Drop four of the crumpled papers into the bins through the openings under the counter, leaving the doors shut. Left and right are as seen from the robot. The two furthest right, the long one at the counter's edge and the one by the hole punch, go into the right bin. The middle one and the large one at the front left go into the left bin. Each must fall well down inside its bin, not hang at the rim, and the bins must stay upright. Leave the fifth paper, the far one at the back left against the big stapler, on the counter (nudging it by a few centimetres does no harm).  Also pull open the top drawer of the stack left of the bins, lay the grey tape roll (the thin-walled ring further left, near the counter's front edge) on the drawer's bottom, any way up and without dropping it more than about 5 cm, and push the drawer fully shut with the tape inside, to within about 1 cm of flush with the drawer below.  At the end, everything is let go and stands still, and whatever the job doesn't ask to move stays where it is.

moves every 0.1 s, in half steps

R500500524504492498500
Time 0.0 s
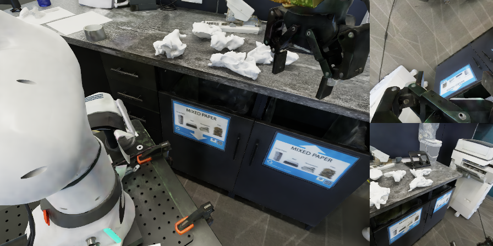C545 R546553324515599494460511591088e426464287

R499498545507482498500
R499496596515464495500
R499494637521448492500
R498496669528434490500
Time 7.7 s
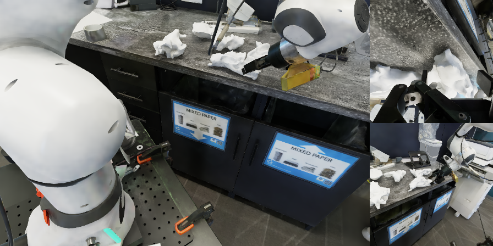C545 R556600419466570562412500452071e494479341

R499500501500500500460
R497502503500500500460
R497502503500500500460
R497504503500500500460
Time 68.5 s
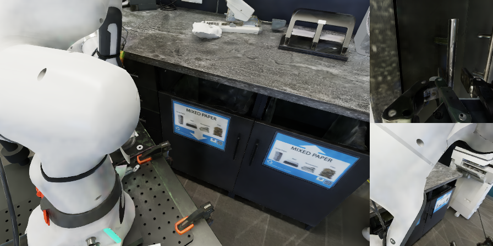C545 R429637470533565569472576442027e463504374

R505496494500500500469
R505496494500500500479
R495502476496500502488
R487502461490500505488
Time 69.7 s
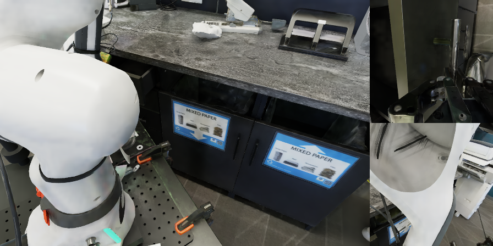C545 R416636442525583551464556426013e462494368

R451504390475498512490
R464504415481500509490
R478502444488500508490
R486502462492500506490
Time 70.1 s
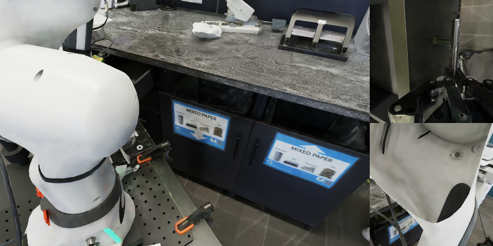C545 R411636433522587545462550422013e462491366

R492502473493500505490
R493502478494500503490
R495502479494500503490
R495502479494500503490
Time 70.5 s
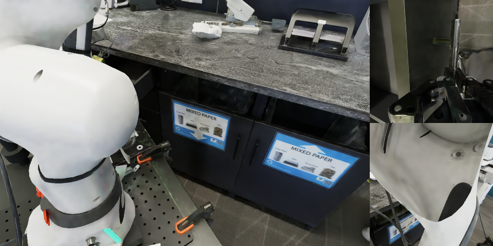C545 R411636432521587544462549421013e462491366

R495502482
R497502486
R500502492
R503502497
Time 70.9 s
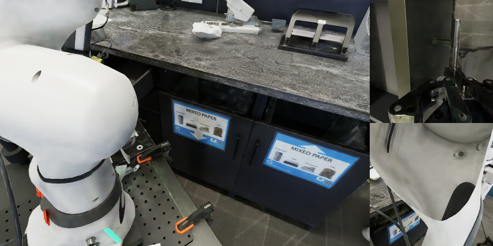C545 R409636430519588542461547420013e463491366

R504502501
R506502503
R506502503
R506502503
R506502503
R506502503
R506502503
R506502503
R504502501
R504502501501500499520
R504500501501500499520
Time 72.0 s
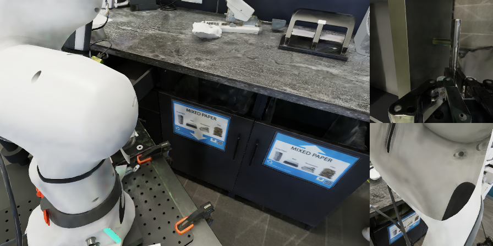C545 R410637429520589542461546420017e464490366

R498482490501500499519
R487460485501500499511
R478434488492498506500
R476412491482498511500
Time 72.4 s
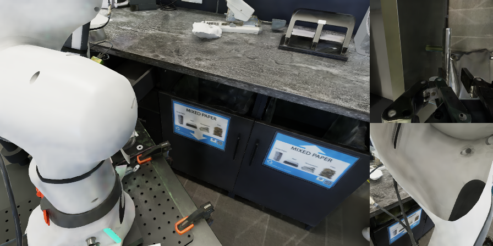C545 R410635425520591536459541419033e465488364

R482400505470496518500
R492398515460496523500
R495396520452494529500
R492396520445494534500
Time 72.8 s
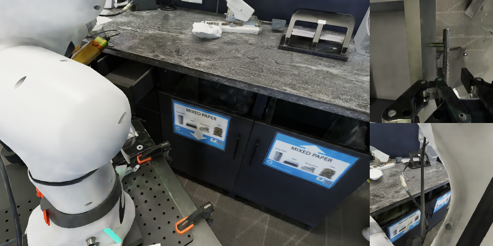C545 R411622425509599513455516412033e472483357

R492388544454504536500
R489380566461512534500e558520496
R485380603486528530500e531512499
R485380630505542524500
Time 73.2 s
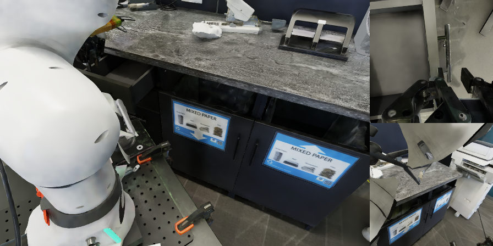C545 R413605434492600497445494417033e480482353

R484384645521552516500
R484384651528558514500
R472386658535560515500
R462388666540562515500
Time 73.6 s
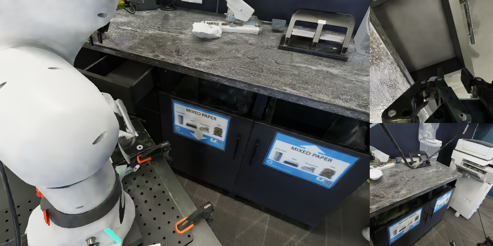C545 R413590456484598513425497434033e480482353

R447400671545560516500
R434410676547558516500
R426422670547552516500
R423430665546548518500
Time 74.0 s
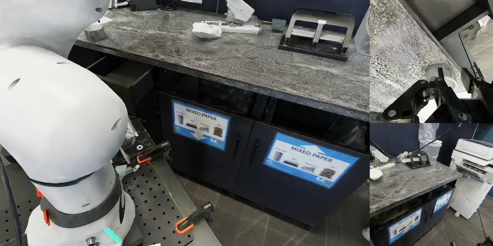C545 R407578479482590539409501458033e473483357

R431444635538538515500
R440458608530528514500e435530541
R455476573519516509500
R467486548512510505500
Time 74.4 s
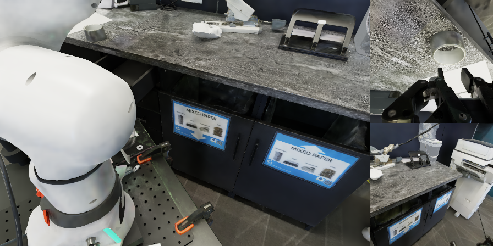C545 R402573491484584552405500470033e466485361

R473490532509506502500
R474492525506504503500
R474492522506502503500
R473492521506502503500
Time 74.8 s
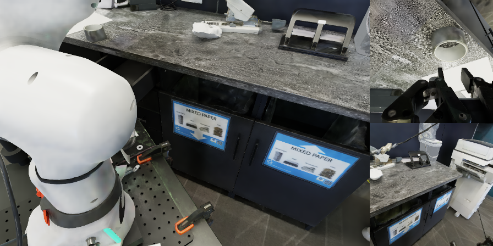C545 R401572493484583554404500472033e465485362

R474496517
R482498511
R492500506
hold
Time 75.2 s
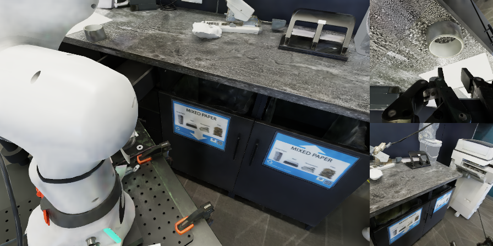C545 R398572495484582555404499472033e463487363

R504498501
R504498498
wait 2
R501500496
R501500496
R501500496
R501500496
R501500496
R509522508500498500505
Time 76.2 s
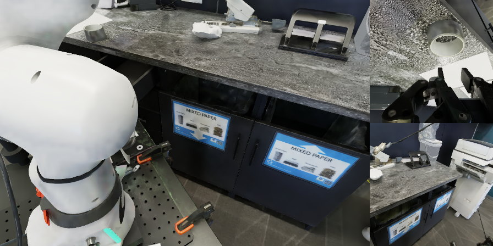C545 R398572495484582555404500473033e463487364

R515544519500498500505
R526580540
R532610559
R521612566
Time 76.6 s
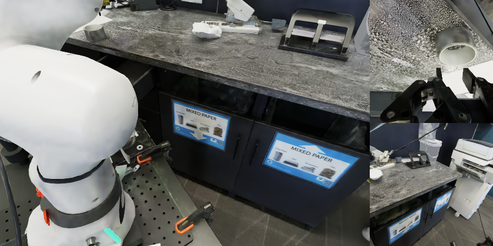C545 R404582498485582555404500473037e464492367

R507602563
R491586557
R484572553
R484560547
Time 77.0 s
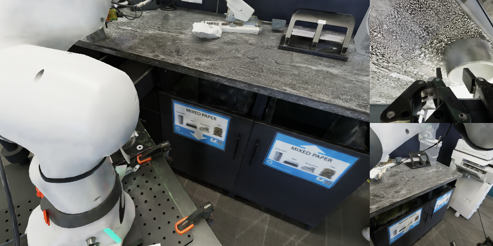C545 R404596504483582554404498473037e464503373

R485554546
R490536537
R493522529
R495508523
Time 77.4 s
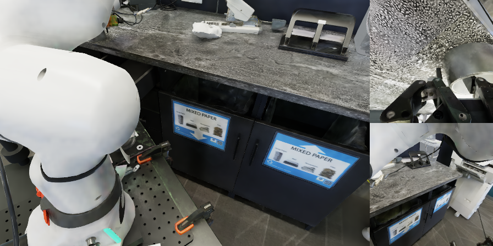C545 R403601507483582554404498473037e462509376

R499502518
R499500516
R498502514
R498504511
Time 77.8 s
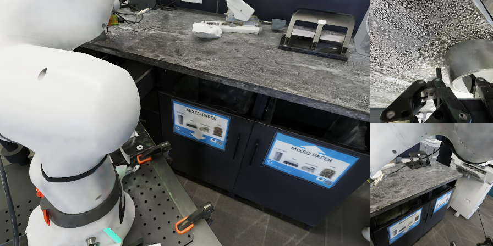C545 R403601508483582555404499472037e462510377

R497504506
R499504504
hold
hold
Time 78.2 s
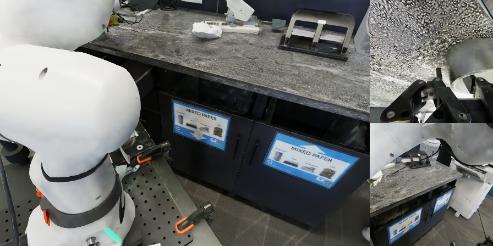C545 R403601509483581556404500471037e461511377

hold
hold
hold
R500500497
R500500497
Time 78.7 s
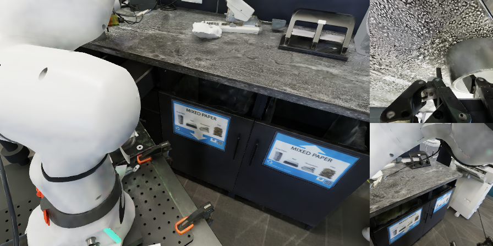C545 R403601509483581556404500472037e461511377

R500500497
R501500496
R500500497499500499463
R500502497499500499463
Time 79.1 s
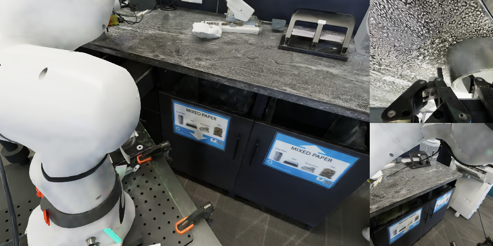C545 R403601509483581556404499472030e461511377

R500502497499500499466
R501504499499502499476
R503478497499502499485
R503454494499502499487
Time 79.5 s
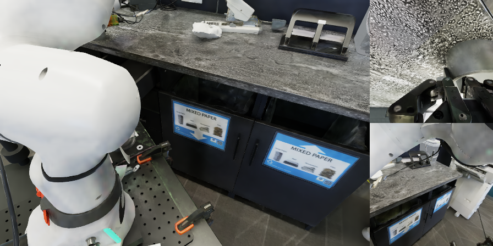C545 R403601510483581556404499472014e461510377

R502434491499500499487
R504420490500500497487
R505436488
R511460485
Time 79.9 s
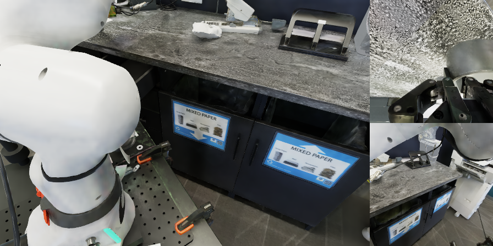C545 R402592511483581557404500472014e461507376

R511482483
R510494480
R509496481
R509494484
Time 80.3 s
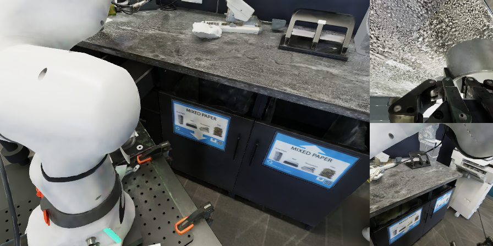C545 R402592510484581556404500472014e461506375

R508490485
R507490490
R504492493
R500496497
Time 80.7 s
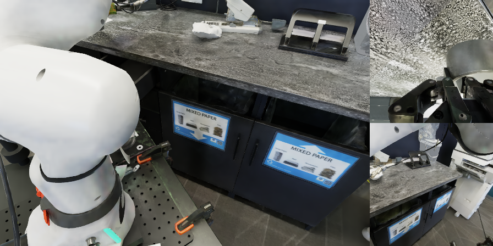C545 R403590508484582556404500472014e462504374

hold
R499504501
R499504504
R499502504
R500502506
R500502506
R500502506
R500502506
R500502506
R503502479496506502490
R506502454492512500490
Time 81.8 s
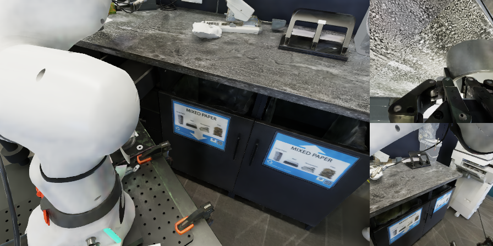C545 R403591508484582555404500472014e462503373

R514502399480522498490
R524498349471530496490
R534492309466538493490
R542486284461542492490
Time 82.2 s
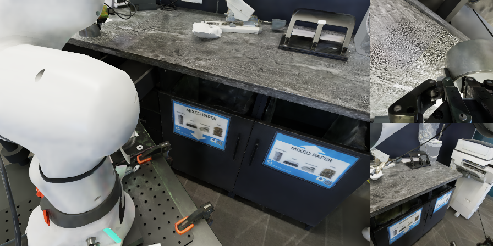C545 R403593492490589545401497485014e462494368

R565510289464546492490
R584538304469550493490
R609582351478550494490
R623616395487550496490
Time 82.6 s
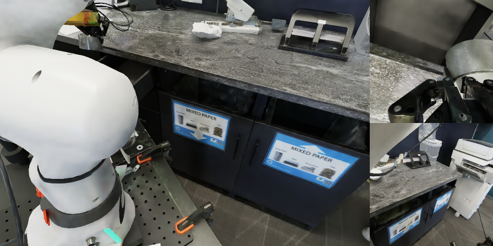C545 R414600467503595531400500508014e462482358

R603630437496538499490
R572632468501528501490
R529630489504516504490
R497632503504508504490e473568562
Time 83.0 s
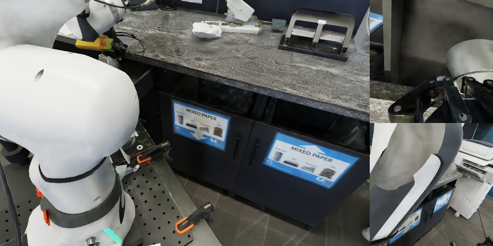C545 R429619460509595528403502523014e463485361

R482614511504504504490e469568558
R475596518504500504490
R477574522507500504490
R481562524507500504490
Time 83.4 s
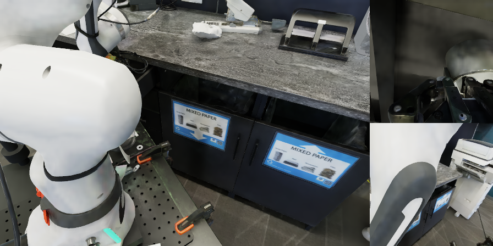C545 R428633460509596528403502524014e460492368

R484542521507500504490
R484526518504500504490
R484514515504500504490
R484506515504498504490
